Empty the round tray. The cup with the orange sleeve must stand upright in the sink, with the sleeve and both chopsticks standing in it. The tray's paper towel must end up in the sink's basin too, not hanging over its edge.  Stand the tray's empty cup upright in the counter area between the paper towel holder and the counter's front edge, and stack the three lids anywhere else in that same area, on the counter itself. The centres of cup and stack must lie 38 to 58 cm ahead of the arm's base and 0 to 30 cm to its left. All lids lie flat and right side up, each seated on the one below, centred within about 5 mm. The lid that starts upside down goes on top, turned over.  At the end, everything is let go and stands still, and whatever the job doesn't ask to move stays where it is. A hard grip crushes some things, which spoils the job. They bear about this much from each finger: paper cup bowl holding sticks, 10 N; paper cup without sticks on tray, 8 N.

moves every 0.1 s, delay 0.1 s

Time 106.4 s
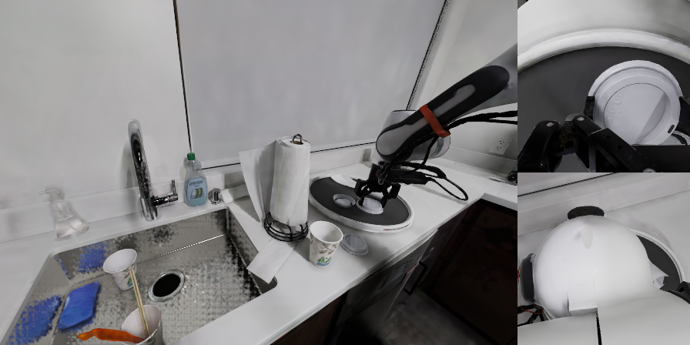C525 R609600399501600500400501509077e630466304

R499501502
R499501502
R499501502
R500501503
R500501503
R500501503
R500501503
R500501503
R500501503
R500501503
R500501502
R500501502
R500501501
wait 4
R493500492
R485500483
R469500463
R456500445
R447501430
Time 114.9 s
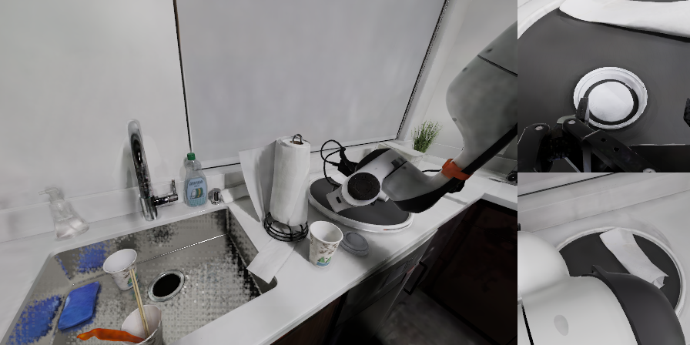C525 R598599415539553575587504452088e617472310

R486542502495493499500
R488531500496495501500
R489521499497496502500
R490515498497496503500
R490513496497496503500
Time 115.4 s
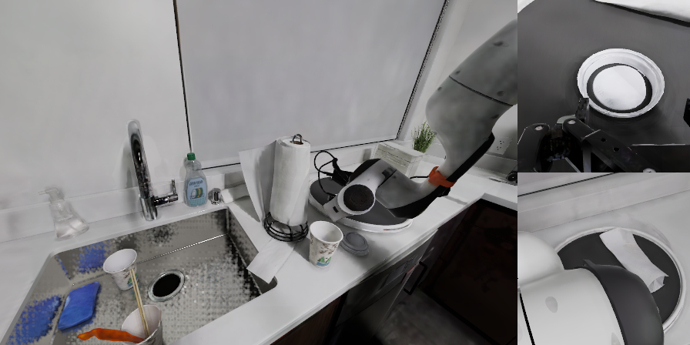C525 R597608418538554575590499456088e614477316

R491514495497496503500
R493513496498497502500
R497510497
R498506498
R498502500
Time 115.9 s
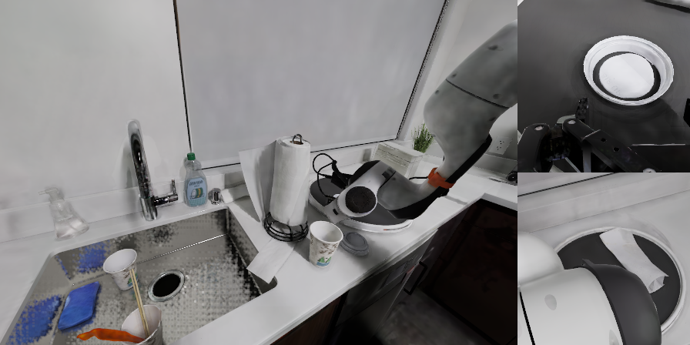C525 R595611416534556575591500459088e614478316

R498499501
R498498501
hold
hold
hold
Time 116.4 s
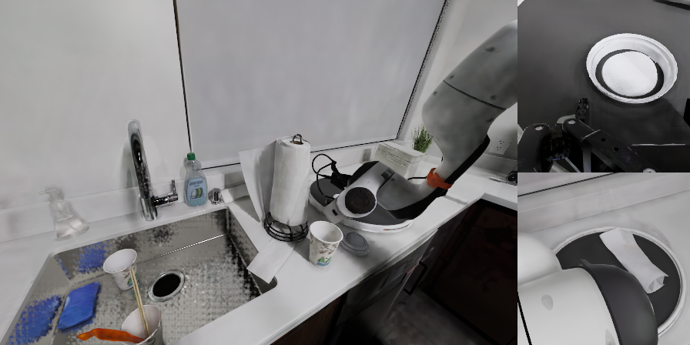C525 R594611417534556575591500459088e613478317

hold
R504500507
R507501515
R508502520
R508504521
R507505516
R505505512
